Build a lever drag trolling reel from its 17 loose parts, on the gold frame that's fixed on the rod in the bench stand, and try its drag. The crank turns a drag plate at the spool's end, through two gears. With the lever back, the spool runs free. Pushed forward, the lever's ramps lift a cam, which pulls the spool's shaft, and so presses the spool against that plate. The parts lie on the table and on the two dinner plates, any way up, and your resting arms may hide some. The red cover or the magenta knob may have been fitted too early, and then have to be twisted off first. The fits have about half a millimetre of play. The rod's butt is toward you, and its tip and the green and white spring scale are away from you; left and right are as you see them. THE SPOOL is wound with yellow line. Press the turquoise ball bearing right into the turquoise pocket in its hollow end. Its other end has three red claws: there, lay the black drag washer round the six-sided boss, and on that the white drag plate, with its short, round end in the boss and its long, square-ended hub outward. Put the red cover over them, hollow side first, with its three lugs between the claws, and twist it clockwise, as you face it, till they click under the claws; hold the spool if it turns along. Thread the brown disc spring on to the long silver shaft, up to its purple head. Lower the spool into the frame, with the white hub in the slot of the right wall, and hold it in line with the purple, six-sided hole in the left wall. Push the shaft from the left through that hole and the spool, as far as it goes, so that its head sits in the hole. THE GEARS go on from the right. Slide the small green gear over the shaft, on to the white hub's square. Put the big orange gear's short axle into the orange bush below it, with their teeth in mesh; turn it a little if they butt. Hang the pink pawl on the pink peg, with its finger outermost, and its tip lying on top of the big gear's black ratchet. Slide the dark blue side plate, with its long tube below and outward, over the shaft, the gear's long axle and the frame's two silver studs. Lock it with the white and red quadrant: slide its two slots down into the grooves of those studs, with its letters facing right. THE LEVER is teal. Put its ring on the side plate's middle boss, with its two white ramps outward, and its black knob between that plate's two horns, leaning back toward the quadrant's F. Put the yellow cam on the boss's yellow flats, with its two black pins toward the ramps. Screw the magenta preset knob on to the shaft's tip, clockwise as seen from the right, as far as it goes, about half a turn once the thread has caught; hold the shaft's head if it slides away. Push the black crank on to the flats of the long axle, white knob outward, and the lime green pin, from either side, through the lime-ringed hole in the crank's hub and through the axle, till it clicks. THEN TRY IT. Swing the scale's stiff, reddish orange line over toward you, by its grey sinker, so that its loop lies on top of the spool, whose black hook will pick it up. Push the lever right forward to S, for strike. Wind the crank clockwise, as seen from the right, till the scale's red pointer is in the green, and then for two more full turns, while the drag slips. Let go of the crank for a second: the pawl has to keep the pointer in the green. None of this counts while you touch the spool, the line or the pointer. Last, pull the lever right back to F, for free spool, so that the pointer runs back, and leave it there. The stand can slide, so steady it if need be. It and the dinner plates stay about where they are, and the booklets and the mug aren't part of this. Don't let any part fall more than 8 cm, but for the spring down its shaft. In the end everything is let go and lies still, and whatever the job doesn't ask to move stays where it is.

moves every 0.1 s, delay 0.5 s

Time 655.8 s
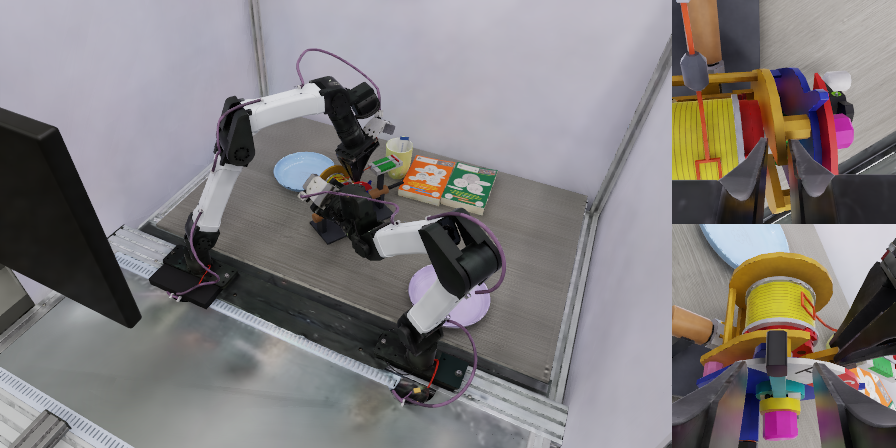C544 R499707491461515591560429537038 L521711504540592504550481416008

R497500504 L476547498496500521494
R496500505 L474548499496500522494
R497501505499500501472 L474548499496500521494
R497502504499500500472 L474548499496500521494
